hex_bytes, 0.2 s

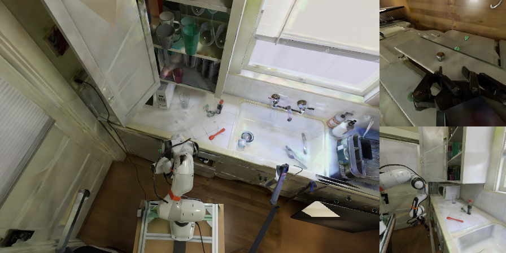R -51 1753 523, 60 72 34, -80 56 24, 66. Camera 1493, 1 89 45, 100 -1 0

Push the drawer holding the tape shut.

7148078948167E17F8430
